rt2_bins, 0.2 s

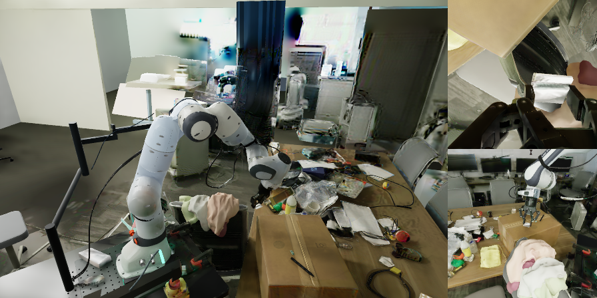R 535 -13 391, -8 38 -92, -99 -16 2, 41. Camera -205 -900 1215, 48 78 -41, 85 -52 0

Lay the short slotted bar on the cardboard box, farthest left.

0 145 119 116 128 128 113 251
